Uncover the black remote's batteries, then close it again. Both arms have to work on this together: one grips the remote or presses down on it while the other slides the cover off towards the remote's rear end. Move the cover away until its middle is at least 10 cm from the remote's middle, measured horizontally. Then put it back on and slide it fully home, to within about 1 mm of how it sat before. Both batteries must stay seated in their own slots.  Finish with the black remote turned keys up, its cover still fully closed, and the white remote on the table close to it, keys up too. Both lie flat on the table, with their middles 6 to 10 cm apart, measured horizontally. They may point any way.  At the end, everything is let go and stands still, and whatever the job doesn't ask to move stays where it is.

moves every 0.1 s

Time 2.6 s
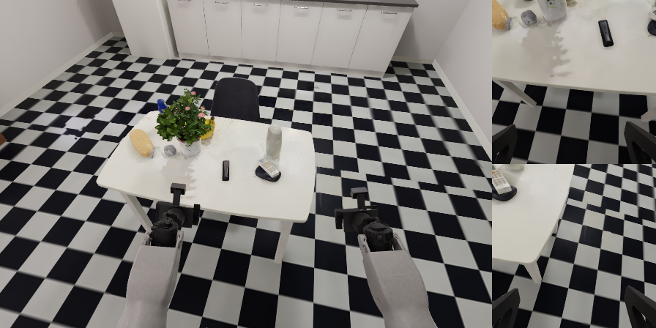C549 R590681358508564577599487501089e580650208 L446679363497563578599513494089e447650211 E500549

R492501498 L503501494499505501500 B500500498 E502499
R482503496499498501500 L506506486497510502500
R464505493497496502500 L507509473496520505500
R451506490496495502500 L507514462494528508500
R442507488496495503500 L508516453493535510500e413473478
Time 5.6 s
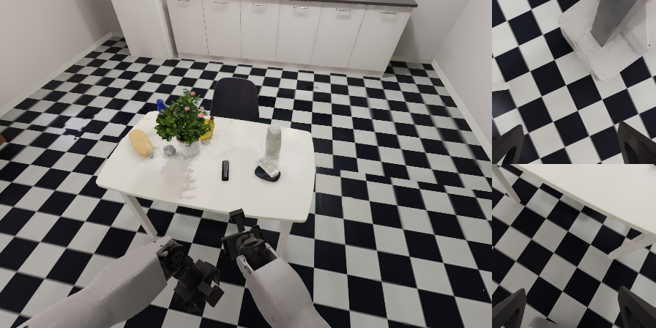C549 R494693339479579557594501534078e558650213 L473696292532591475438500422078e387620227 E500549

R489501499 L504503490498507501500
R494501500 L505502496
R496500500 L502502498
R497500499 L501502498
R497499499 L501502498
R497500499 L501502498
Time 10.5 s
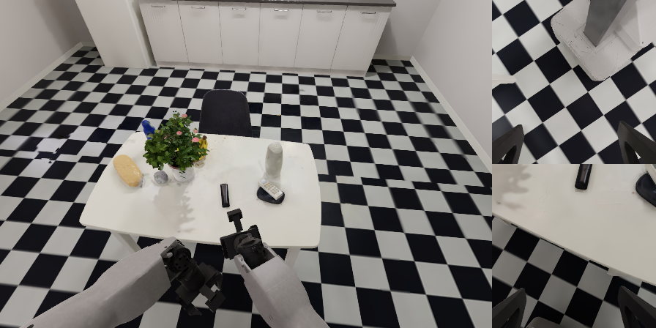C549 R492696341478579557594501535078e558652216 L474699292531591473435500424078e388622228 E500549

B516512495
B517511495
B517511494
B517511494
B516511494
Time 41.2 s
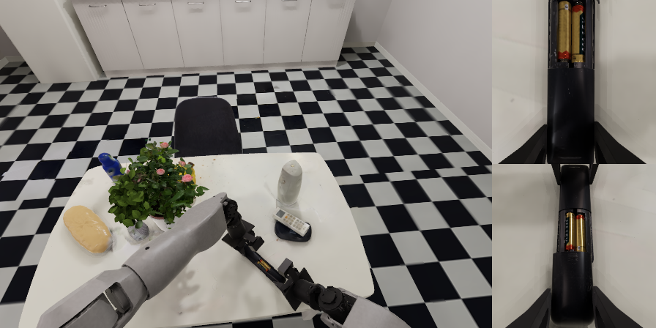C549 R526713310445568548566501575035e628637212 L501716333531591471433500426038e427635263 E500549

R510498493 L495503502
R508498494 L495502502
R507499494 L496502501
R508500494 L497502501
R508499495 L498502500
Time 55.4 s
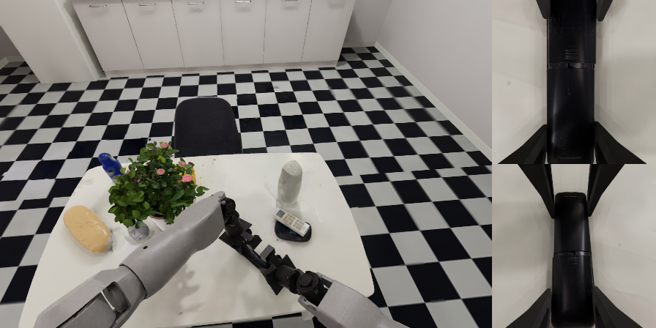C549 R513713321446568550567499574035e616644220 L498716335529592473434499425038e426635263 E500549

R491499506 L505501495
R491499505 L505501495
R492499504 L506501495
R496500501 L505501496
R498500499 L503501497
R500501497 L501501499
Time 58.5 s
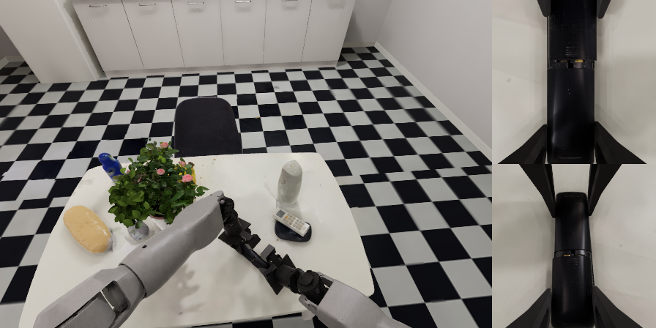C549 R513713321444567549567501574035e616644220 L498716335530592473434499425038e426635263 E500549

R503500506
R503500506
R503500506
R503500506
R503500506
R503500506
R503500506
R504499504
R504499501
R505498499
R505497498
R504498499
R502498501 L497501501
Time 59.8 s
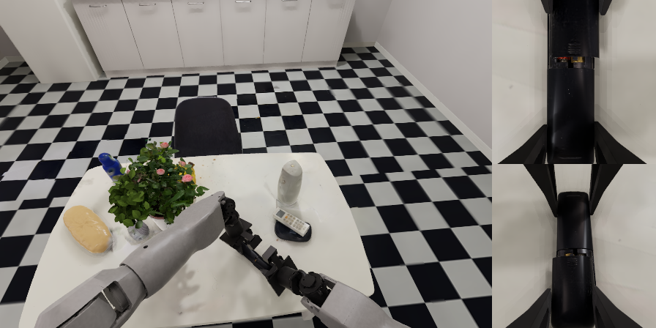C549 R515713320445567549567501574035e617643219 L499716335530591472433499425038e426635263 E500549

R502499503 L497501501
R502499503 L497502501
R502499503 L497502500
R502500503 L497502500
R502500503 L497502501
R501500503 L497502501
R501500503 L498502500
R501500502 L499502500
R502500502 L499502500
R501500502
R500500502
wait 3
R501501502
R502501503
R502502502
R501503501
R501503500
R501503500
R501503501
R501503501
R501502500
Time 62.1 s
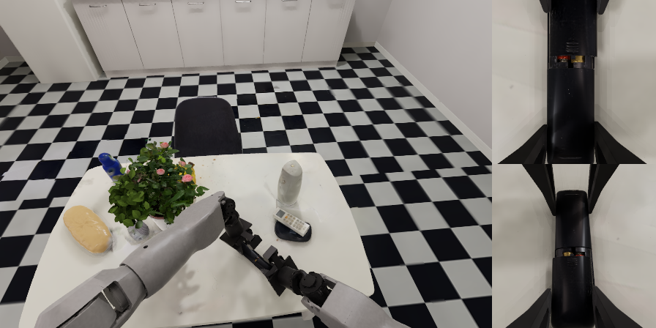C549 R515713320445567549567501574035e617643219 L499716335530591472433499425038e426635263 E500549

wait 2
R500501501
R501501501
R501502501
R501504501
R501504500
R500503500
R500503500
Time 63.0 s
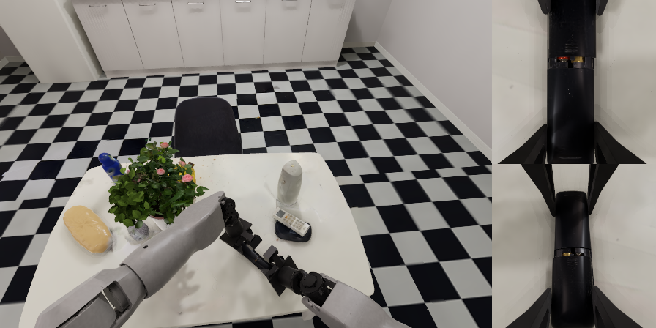C549 R515713321444567549567501574035e617643220 L499716335530591472433499425038e426635263 E500549

R500503500
R501503500
R501503500
R501502500
R501502500
R500502500
R500502500
R500502500
R501502499
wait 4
R499501500
R498501499
R498501499
R498501499
R497501500
R496501500
R497501500
R498501499
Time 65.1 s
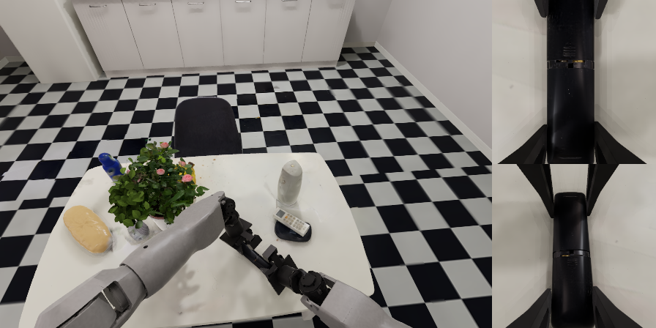C549 R515713321445567550567501574035e617643220 L499716335530591472433499425038e426635263 E500549

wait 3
R498501501 L501501499
R497501502 L502501498
R496501503 L503501497
R495502502 L505501496
R495502502 L506501495
R496502502 L507501494
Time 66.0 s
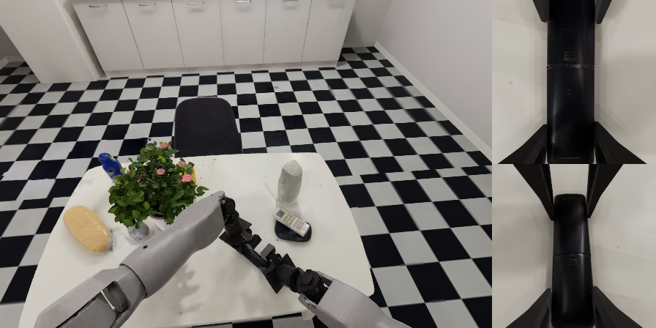C549 R513713322445567550567501574035e615644221 L498716335529592473434499425038e426635263 E500549

R496502501 L507501494
R496501502 L506501495
R496502501 L507501494
R497502500 L507501494
R500502498 L505501496
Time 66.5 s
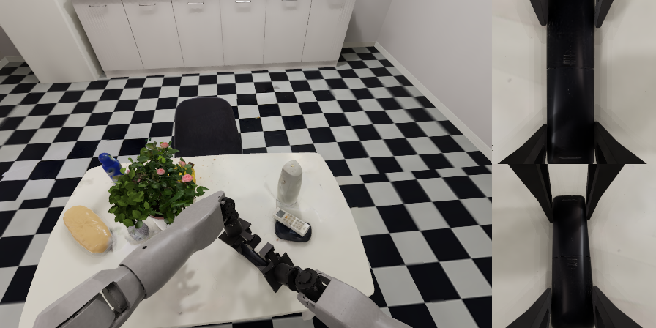C549 R513713323445567549567501574035e615644221 L498716335529592474434499425038e426635263 E500549

R502503495 L504501498
R504503494 L502501500
R505502495 L501501501
R504501496
R503502498 L502500501
R503502498
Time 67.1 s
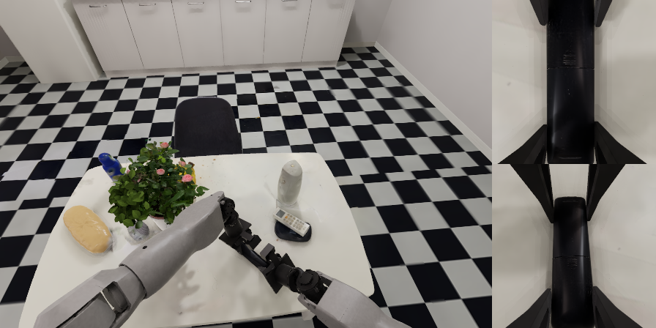C549 R513713322445567550567501574035e615644221 L498716335530591472434499425038e426635263 E500549

R502501498
R502501498
R502502499
R501502499
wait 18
R501501500500500500490
R502501499
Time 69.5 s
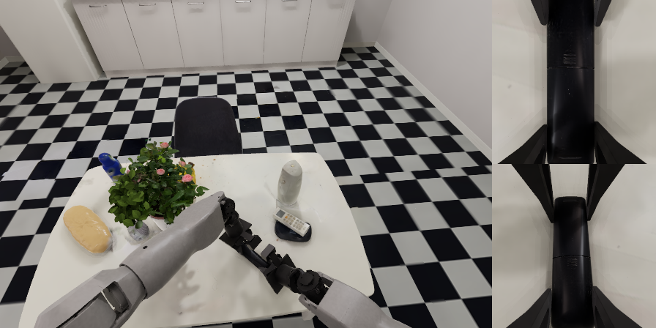C549 R514713322445567550567501574034e616643220 L499716335530591472433499425038e426635263 E500549

R505500497500500500514
R507500495500500500508
R513495489500500499517
R518488488501501500512
R523479486503497504508 L501496498
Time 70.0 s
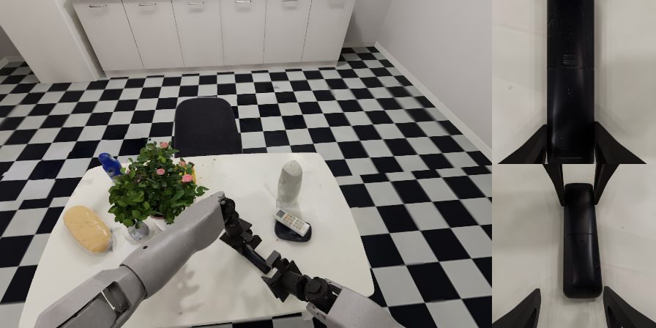C549 R518711315443567548566502575053e623640217 L499716335530591472434499425038e426635263 E500549

R527475488504493506500 L503490496
R532470495506487510500 L507479491499498499490
R532467501509483514500 L510470486498497497490
R533464508511481516500 L513467481496491491490
R533464510511481516500 L515470476494486487490
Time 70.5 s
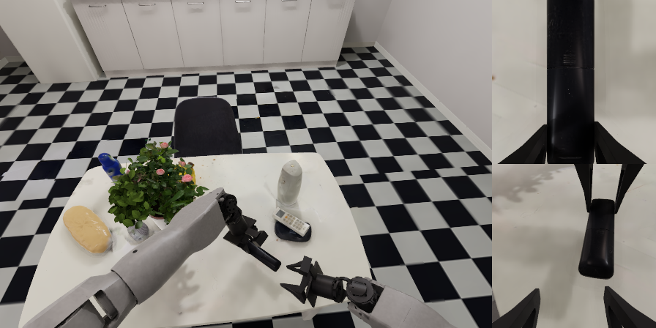C549 R530696308417546532539507592054e640628216 L505702331541587474441503419038e421636258 E500549

R529465510511482517500 L518475470491482484490
R524465509510483518500 L519479465490480483490
R512466510510490521500 L520479465489480481490
R500466511509496525500e485515500 L519479467490482481490
R495480508505499516500e486515498 L512487477493489488490
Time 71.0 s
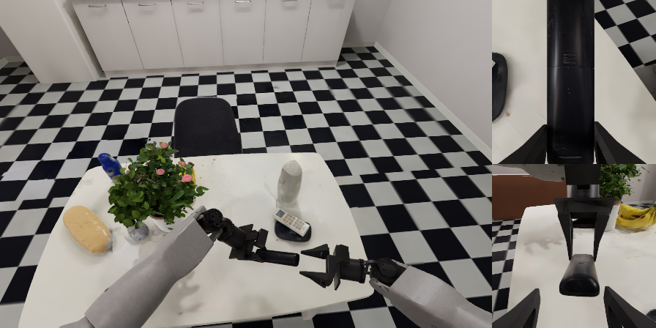C549 R538678312402509517517500599054e642625219 L514690319572567481473503404038e416641239 E500549

R487483503503500518500 L509488481494493485490
R484475502505500525500 L509481487493493478490
R481470508506502527500 L506478494493495472490
R478473508505501523500 L506485493493499471490
R478480508503501515500 L506488494494501471490
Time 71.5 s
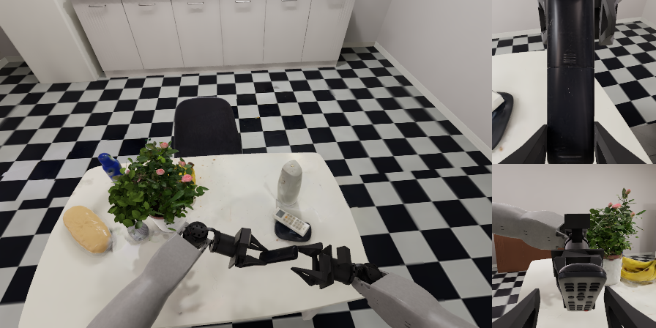C549 R530667311405472515515501599054e632634219 L515681315594530482481501402038e420645229 E500549

R478487510502502508500e472521497 L505485496494501470490
R485491508502502504500e478517494 L504483498494500470490
R491494508501502503500 L504484499494499470490
R493500500 L504486499495500473490
R498500502 L505487500496500476490
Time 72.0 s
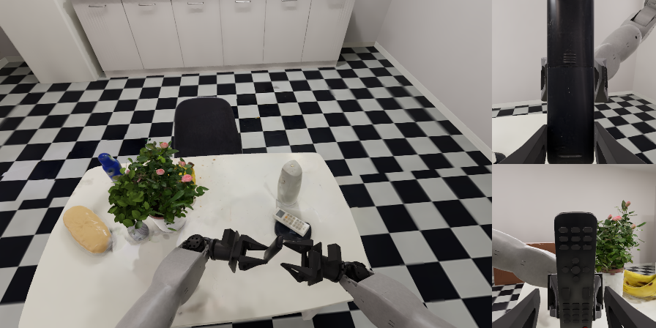C549 R524665312407466515516501599054e624639217 L515673314596479481481501402038e432650227 E500549

R500498505 L504491499498500484490e509503506
R501498505e492506496 L503494500499500491490e498499507
R501498505e492506495
R498499502 L494497506
R497501498 L496497504
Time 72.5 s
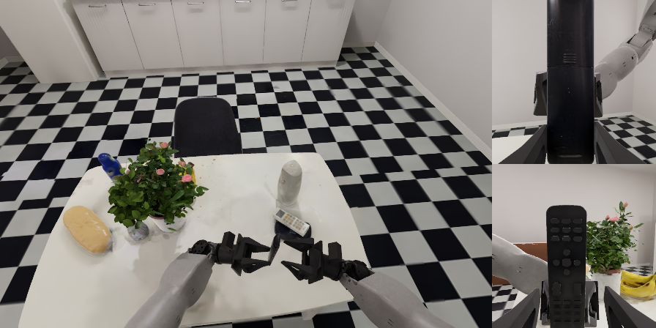C549 R524664313407466516516501599054e623640217 L517672313593468481480501402038e434651228 E500549

L499497501
R502500503 L499498500
hold
hold
hold
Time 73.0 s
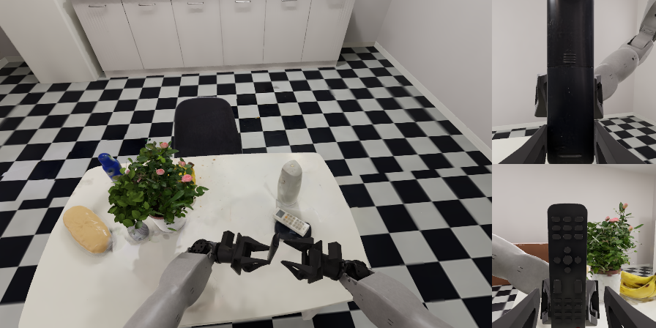C549 R525664314407466516517500599054e622640216 L517671314593467481481501402038e434650229 E500549

hold
hold
R498501500
R496500500
R491497501
R489496501
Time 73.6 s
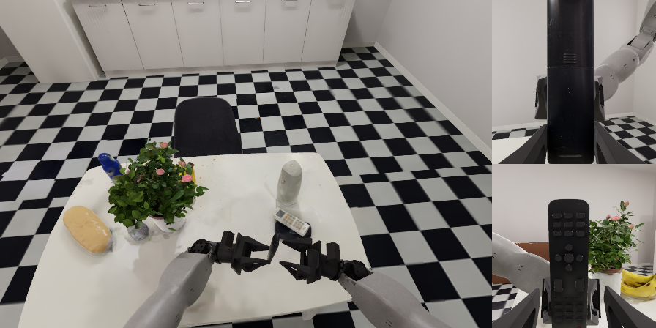C549 R523664314407467516517500599054e622641216 L517671314593467481481501402038e434650229 E500549

R491496501e491507496
R492497500e490507495
R492497500
R491498498
R492498499
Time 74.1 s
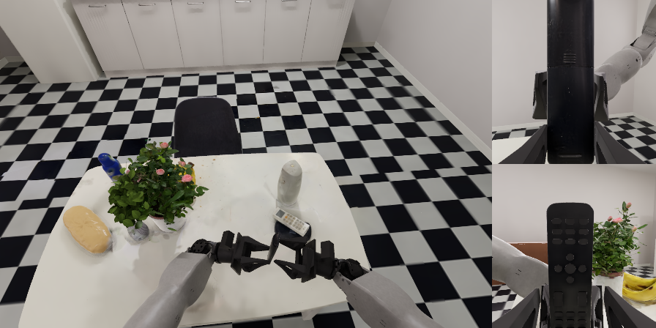C549 R520663314407467516517500599054e618643215 L517671314593467481481501402038e434650229 E500549

R493497500
R493498500
R495498500500500500460
R497499500500500500460
R500499501501500500460
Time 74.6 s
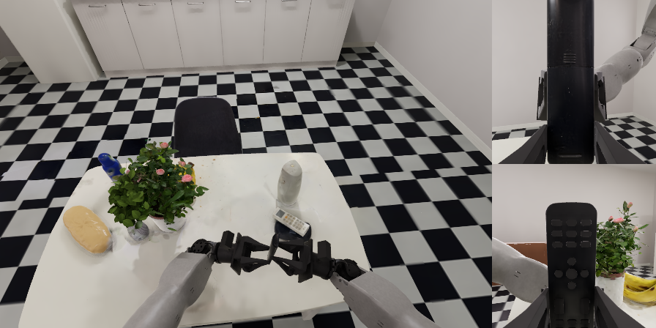C549 R518662314407467516517500599037e618643215 L517671314593467481480501402038e434650229 E500549

R500499500501500500463 L501502501
R499500500500500500463 L501502501
R499500500500500500463
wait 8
L500501500500500500505
hold
hold
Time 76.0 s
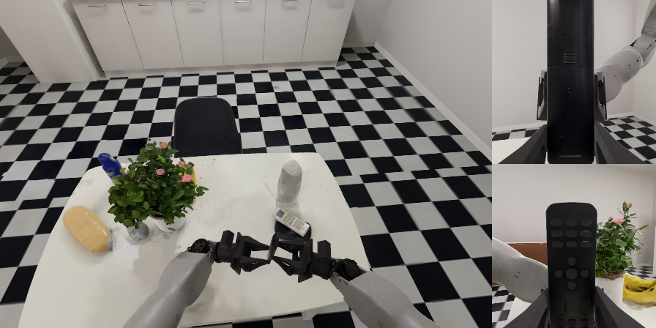C549 R518662314407467516517500599037e618643215 L517671314592467481480501402038e434650229 E500549

hold
hold
L500501500500500500525
L500501500500500500525
R501502500 L500502499500500500516
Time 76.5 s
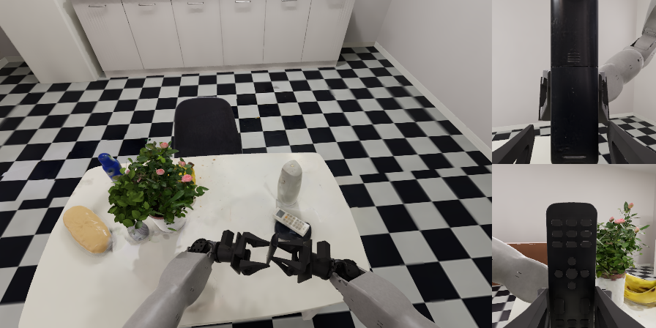C549 R517662313407467516517500599037e618643215 L517671314593467481481501402061e434650229 E500549

R502502501 L500502499
R501502501
R501502501
R501502500
R501502500 L494504500
L489505502
R500502501500500499490 L477508502
R500503501499500498490 L466510502e475493506
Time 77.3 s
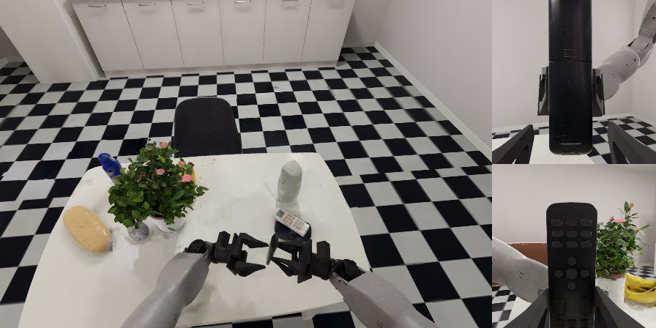C549 R517662313407467516517500599037e618643215 L512672314592466481480502402061e432650228 E500549

R499510501496502491490 L458504492e460489495
R498516502493504485490 L453499481
R498520500491505479490 L457492473
R498524500490505475490 L465494465
R497524498489505474490 L479498472e466487482
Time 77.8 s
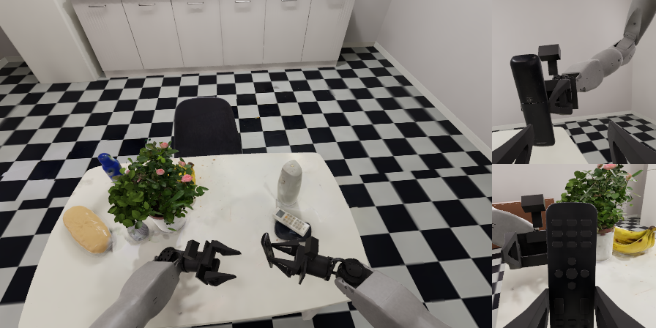C549 R516672316404504527528508596037e625639214 L493669305593467482481502402061e415644221 E500549

R498523500489506474490e511494499 L488500484e473488495
R497522501489506474490e505498502 L494500496
R496522501489505475490 L494496505
R495522502490505475490 L498497504
R496520504490506475490 Le490495507
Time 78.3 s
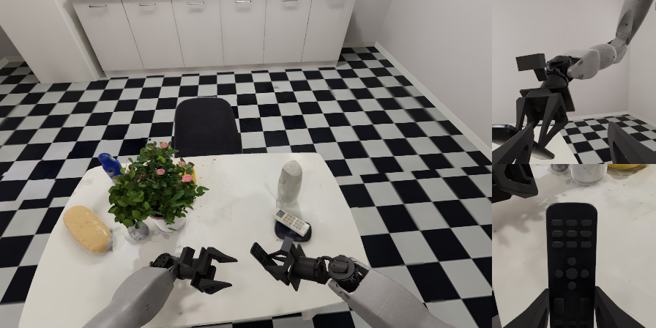C549 R515687314422555530543512590037e626638217 L492669302592467482481501402061e409641220 E500549

R495518507490507475490 Le488493509
R492517506490506475490 L497502500
R491518505490505475490 L497500503
R490518505490505476490
R492520507492505479490 L502502498e491494507
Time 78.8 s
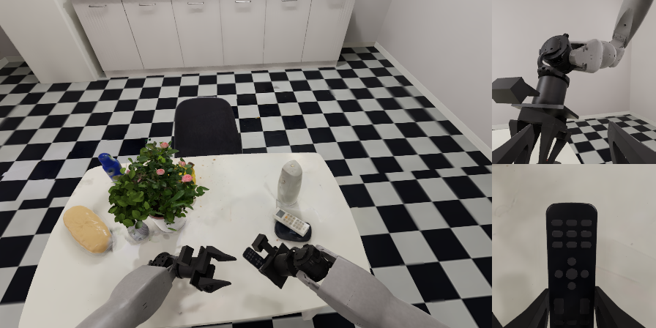C549 R511697314452584523555509583037e617641229 L491669302593467482481502402061e406640222 E500549

R501527509491506476490e515449618 L501502499e489493508
R512538514492506475490e509453607 L498501502
R515549513493506475490e502459596 L497499504
R517552511494505478490e499463584
R519553509495504481490e497467572 L502503498
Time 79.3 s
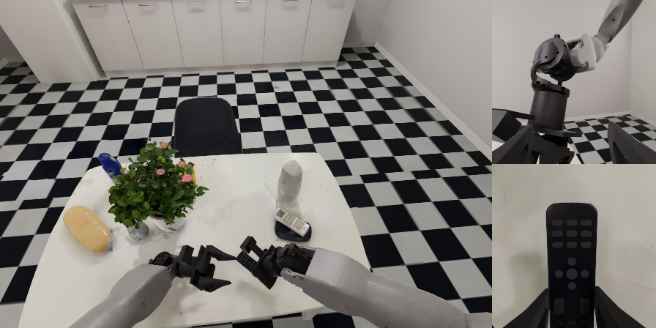C549 R508705314463591518558507581037e619634248 L491669303593467481481502402061e404638224 E500549

R521544512497504484490e498469561 L501503498e493495506
R519532514499503488490e499473551 L500502499e492495506
R514519515500502492490e499480537 L498500502
R509507516502502495490e499487523 L498499503
R506500515503501497490
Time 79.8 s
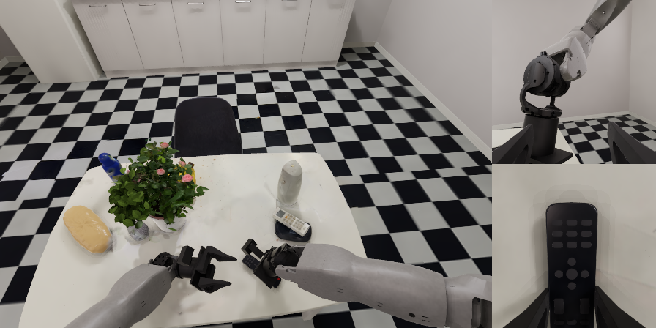C549 R513713318475595518561500579037e619626263 L491669302593467481481502402061e402637225 E500549

R502501504 L501503498
R500503496 L501503498
R500503498
hold
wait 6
R500501499500500500519
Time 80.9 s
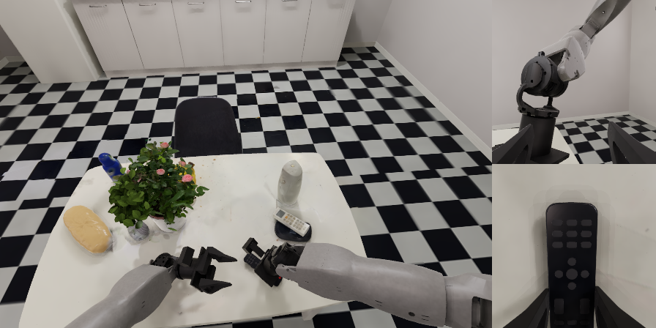C549 R514714318476595518561500580038e619626263 L491669302593467481481502402061e402637225 E500549

R500501499500500501519
R500501500500500500517
hold
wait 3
R501496502
R502491503
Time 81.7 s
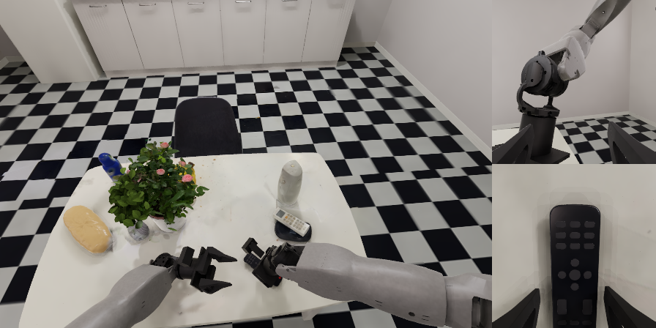C549 R513713318475595518560501580054e619625264 L491669302593467481481502402061e402637225 E500549

R506481509
R511475513500500501500e516476518
R518477524503501503500e521468522
R524478536505501504500e522467520
R524484534505501503500
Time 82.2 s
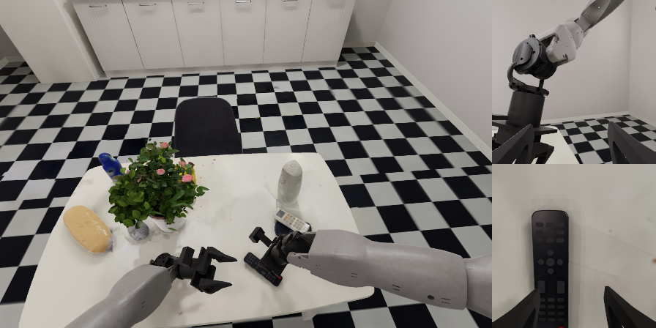C549 R519703325471594520560502580054e626616269 L491669302593467481481502402061e402637225 E500549

R523491532505501503508
R523496530504500504508
R526500527503500504505
R521499522503501502500
R522498524504501502505
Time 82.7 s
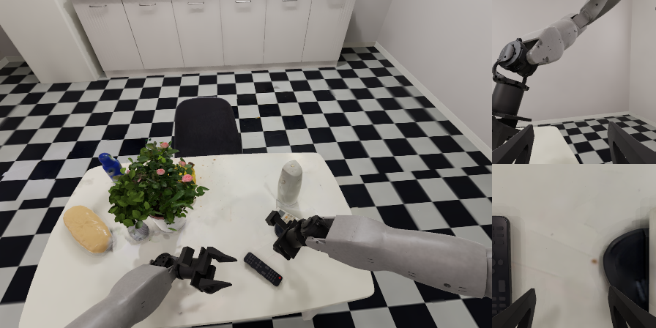C549 R528702337464590525560502580062e632609270 L491669302593467481481502402061e402637225 E500549

R521497528504500504505
R524496532504501505500
R522498525503502502500
R520500520503501502505
R515499519503500503505e504502494
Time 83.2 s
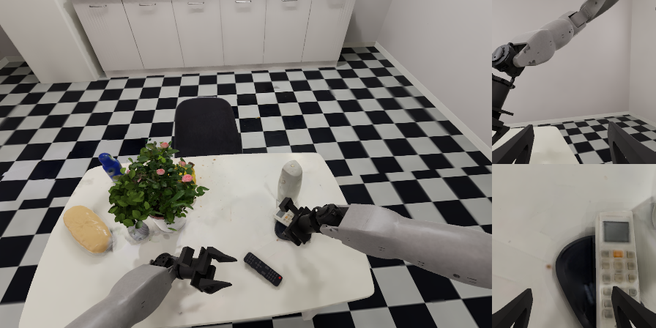C549 R537699349458586530560501580068e635606270 L491669302593467481481502402061e402637225 E500549

R514498519503500503500e503503494
R514500516502501502500
R514505508501500501500
R510503508
R507501507501500501500
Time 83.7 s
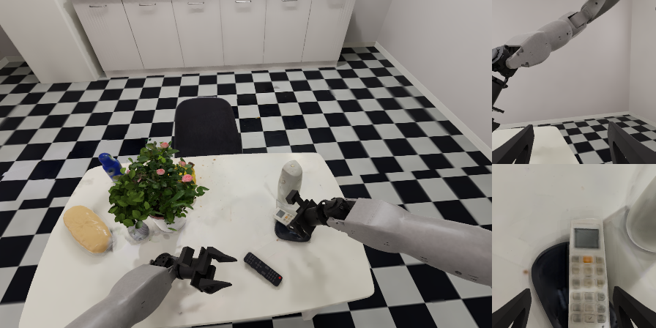C549 R541698356455583533560501580069e636606269 L491669302593467481481502402061e402637225 E500549

R506501507
R507501507501501501500
R508501507
R507501506501500501500
R506500506
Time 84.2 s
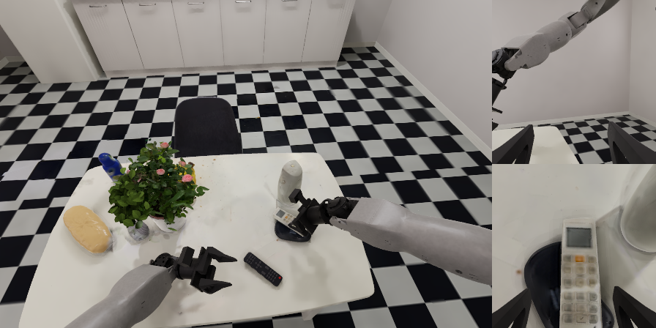C549 R543699357453582533560502580069e636606269 L491669302593467481481502402061e402637225 E500549

R505501505
R502501503
R501501501
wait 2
R498505503
R495508505
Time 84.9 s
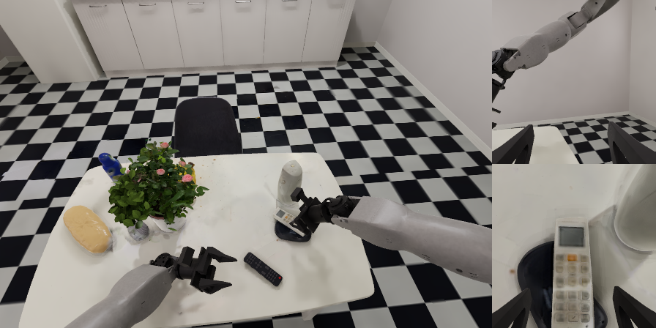C549 R545699359454582534561501579069e636606270 L491669302593467481481502402061e402637225 E500549

R492516508
R485520508
R487522505
R491522502500500500500
R496519498499501500494
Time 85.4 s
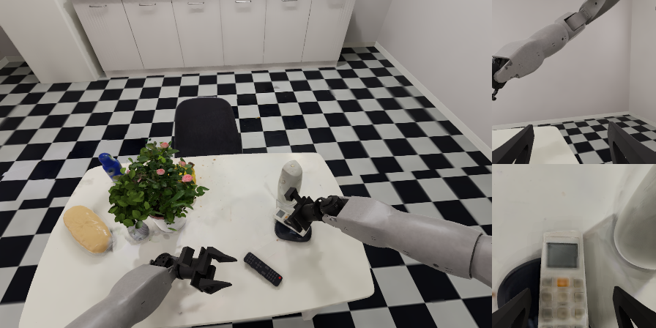C549 R541705364453581536561500579069e629610273 L491669302593467481481502402061e402637225 E500549

R499516497499501500494
R499509498500500500492
R499505499500500500495
R498502499
R498502500
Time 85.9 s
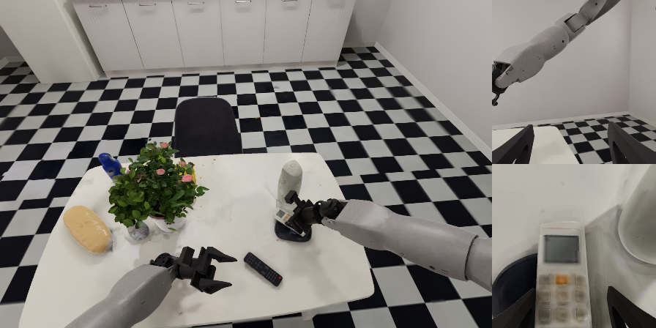C549 R541709363454582535561500579059e628611273 L491669302593467481481502402061e402637225 E500549

R498502499
R498502499
R498502499
R499501499500500500460
R499501499500500500460
R500501500500500500460
R501502500500500500460
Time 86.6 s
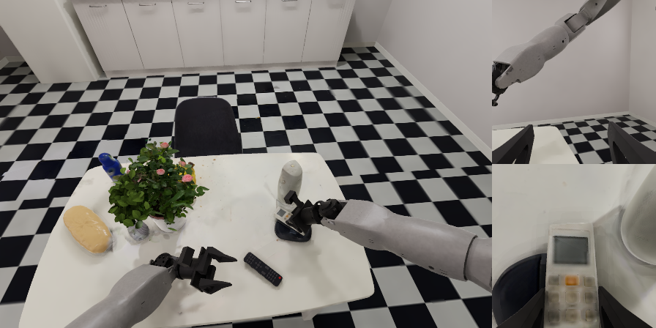C549 R541709363454581535561501579044e628611272 L491669302593467481481502402061e402637225 E500549

R500501500500500500460
R500501500500500500460
R499498498
R498494496
R492491487
R489489480
R485493472
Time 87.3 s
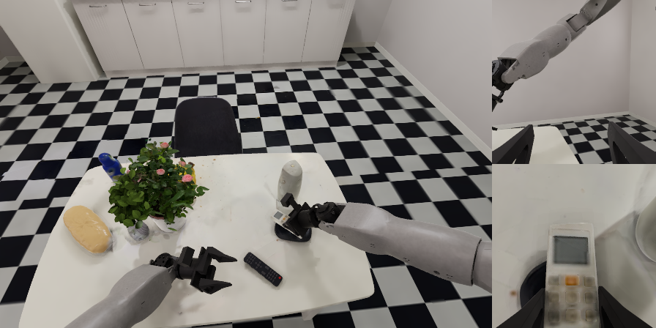C549 R536706357454581535561500579044e630611271 L491669302593467481481502402061e402637225 E500549

R483498469e506510484
R485501471e504512485
R484504469
R485506468
R485503472
